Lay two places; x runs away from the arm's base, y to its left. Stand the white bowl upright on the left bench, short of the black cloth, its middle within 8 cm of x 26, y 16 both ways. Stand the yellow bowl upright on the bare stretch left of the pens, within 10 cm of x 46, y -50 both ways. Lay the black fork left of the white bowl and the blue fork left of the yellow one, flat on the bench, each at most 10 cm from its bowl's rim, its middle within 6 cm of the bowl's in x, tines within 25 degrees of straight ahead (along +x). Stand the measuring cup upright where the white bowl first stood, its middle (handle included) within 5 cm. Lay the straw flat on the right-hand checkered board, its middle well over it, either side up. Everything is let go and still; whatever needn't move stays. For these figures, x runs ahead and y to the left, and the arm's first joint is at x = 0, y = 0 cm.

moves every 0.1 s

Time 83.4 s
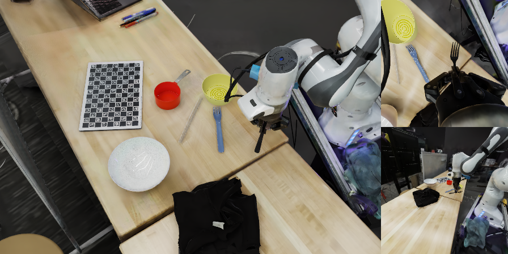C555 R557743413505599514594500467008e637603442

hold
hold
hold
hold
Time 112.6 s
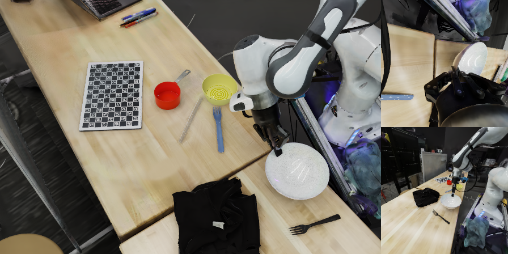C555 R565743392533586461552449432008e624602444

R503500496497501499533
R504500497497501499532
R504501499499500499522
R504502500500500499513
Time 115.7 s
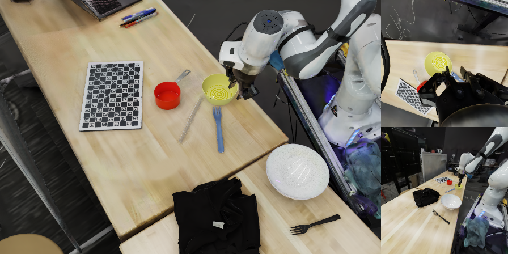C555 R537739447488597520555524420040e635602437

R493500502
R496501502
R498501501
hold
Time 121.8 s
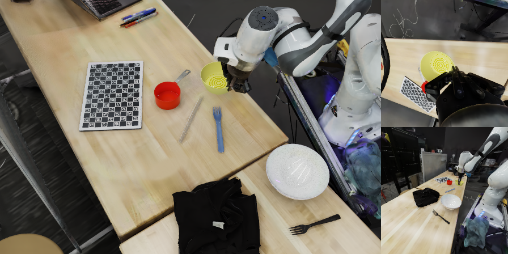C555 R532736450486597522554526420004e633602437

R473485536
R463487554
R453492569
R447498577
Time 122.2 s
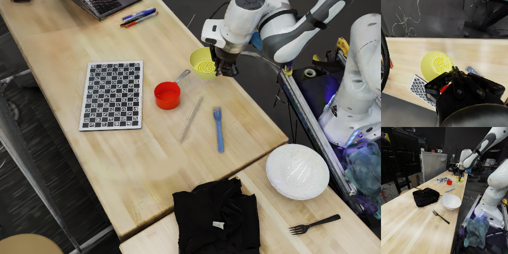C555 R522731463485597521553526419004e627602439

R443504579501499497497
R440507579501499497497
R438512579
R436515580
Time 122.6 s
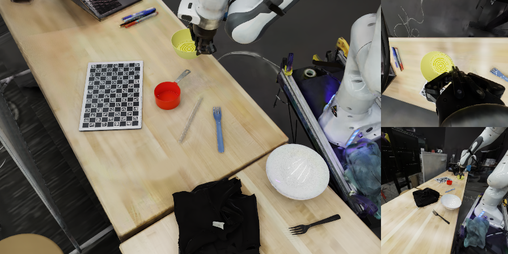C555 R506731485487597521553524419004e608604441

R439525577502498499497
R441533574502497500497
R454542559502497500497
R465546544502498500497
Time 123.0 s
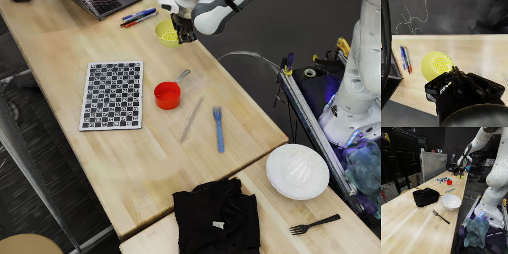C555 R492739504487597521553525419004e587612445

R477541526
R484533514
R490522507
R493513505
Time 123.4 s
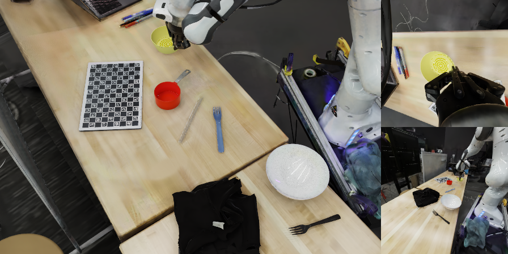C555 R488750508489597522553525419004e577619447

R495505504
R497500504
R498499504
R498499504
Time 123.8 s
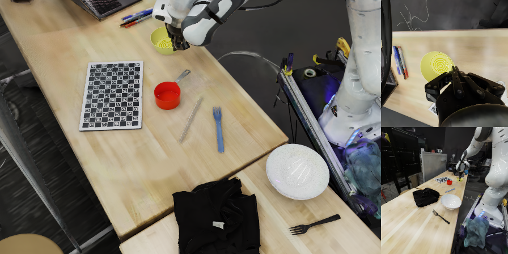C555 R487751509488597522553525419004e576620447

R498499503500498501537
R498500503500498501537
R498500503500498501534
R499500502500499501525
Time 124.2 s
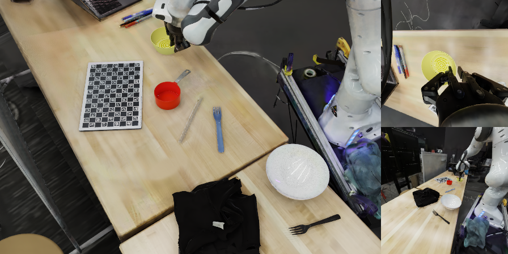C555 R487751509487597522554526420029e576620448

R500501501500500500516
R500501500500500500507
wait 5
R502487496
R504474493
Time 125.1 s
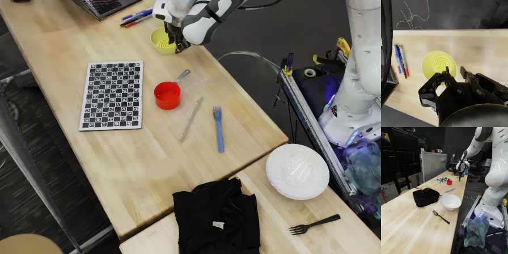C555 R486750510486597522554526420041e577619448

R501462472497501498500
R501453450493501495500
R496460425488503492500
R491469409485505490500
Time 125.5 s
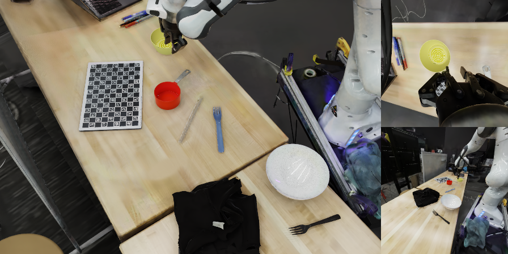C555 R484741497490598515556518419041e581616444

R488483404484506489500
R487494407484506489500
R490504427488506490500
R492511445492505492500
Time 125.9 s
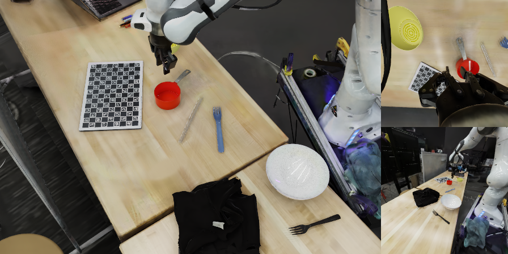C555 R478738469497600499555501417041e581615440

R497511471496505494500
R501508487499504495500
R504503497500504496500
R505499499500504496500
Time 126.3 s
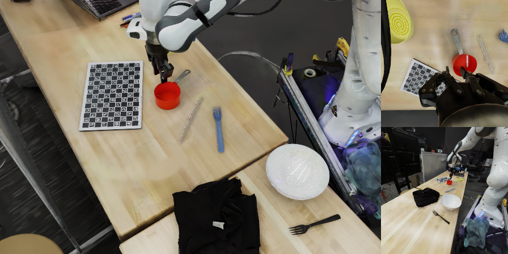C555 R477741464499600497555498416041e578617439

R505497499500504496500
R505497499500504497500
R504498500501503497500
R504499501
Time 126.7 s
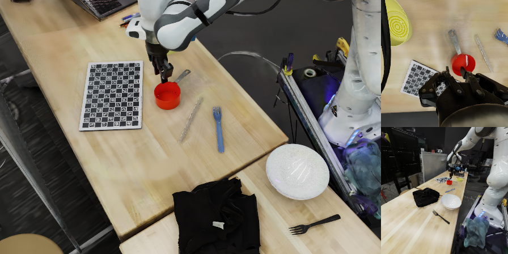C555 R478740463501600496552496415041e578617439

R503499501
R502500501
hold
hold
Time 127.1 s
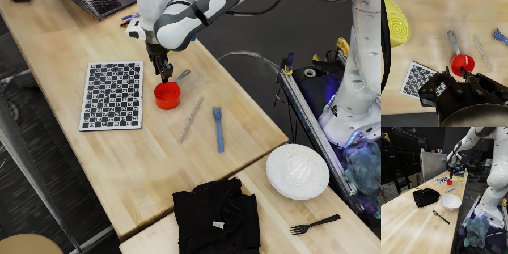C555 R478740463502600497551496414041e578617439

R501500502
R501500502
hold
hold
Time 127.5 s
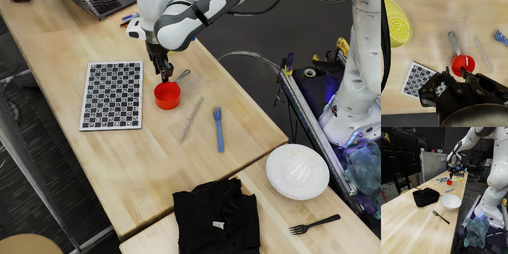C555 R478740464503600498552497415041e578617439

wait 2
R499511500
R499521501
R498528501
R496532501
R494527500
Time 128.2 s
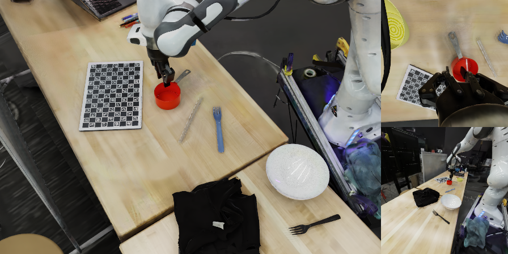C555 R479747464505600498552496415041e575619439

R494522499499500503500
R493513498499500504500
R493507497498500504500
R493503497498500504500
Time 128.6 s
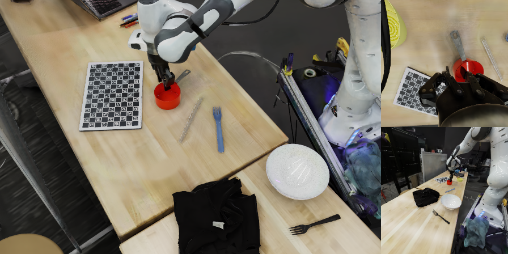C555 R479751465505600499552497415041e573621439

R494501496498500504500
R494501496498500503460
R494501496498500503460
R495502496498500503463
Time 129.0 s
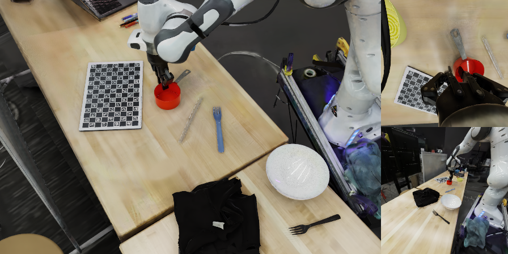C555 R478751464504600499551497414023e573621439

R497502497498500502472
R500502499498499501482
R502502501499499500491
R502495502
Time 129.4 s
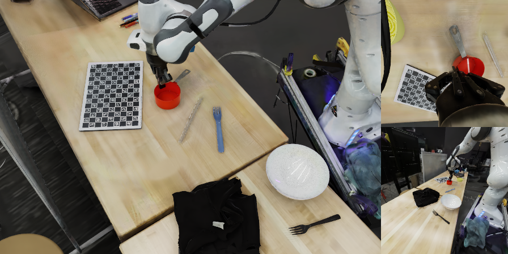C555 R477751463502600497551497414004e573621439

R502488502
R502476501
R502463501
R503457500
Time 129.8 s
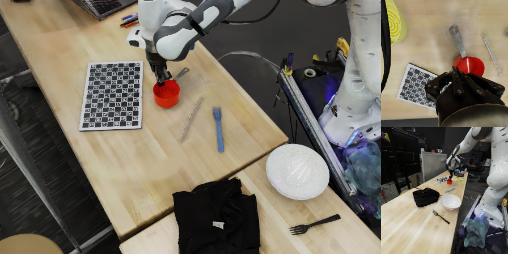C555 R476748464501600497551497414004e574620439

R505455500
R506465501
R507477503
R507487504502499497497
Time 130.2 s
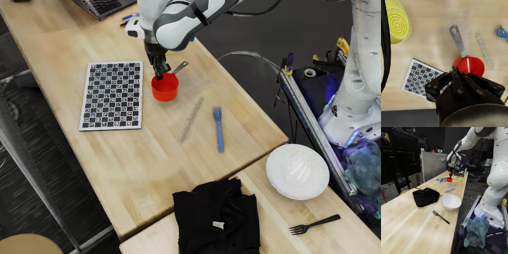C555 R476740463499600496552497414004e578617439

R508492504502499497497
R508493505502499497497
R508493505502499497497
R506493504502500497497
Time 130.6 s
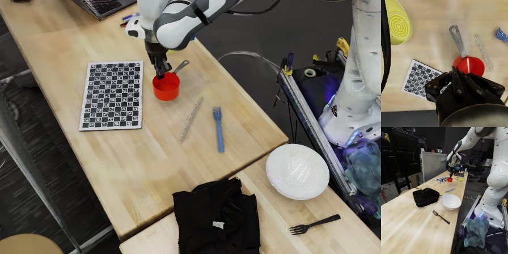C555 R477739464501600496552496415004e578617439

R504493502
R501495500
R499497499
R499500498
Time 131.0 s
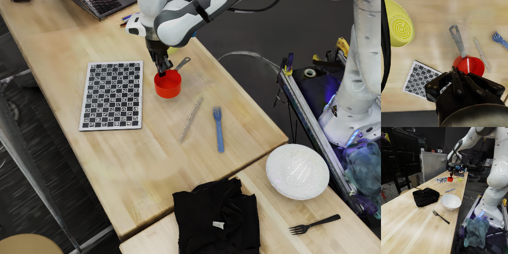C555 R478737464502600497553496415004e579616439

R499501498
R499502499
R499502500
R499502501
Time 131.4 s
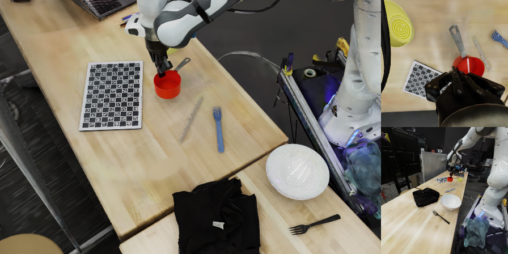C555 R478737464502600497552497415004e579616438

R499502501
R499502501
R499502500
R499502500
R499502500
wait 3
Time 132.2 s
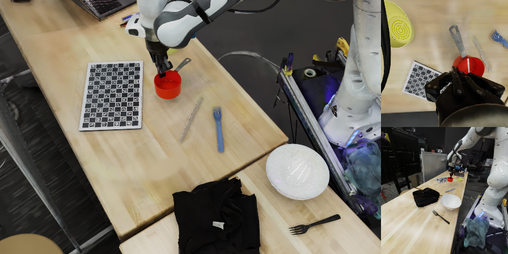C555 R478738464503600498552497414004e579616438

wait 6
R498500487499507500497
R497500473500514500497
R494500454500531501497
R493500440500545501497
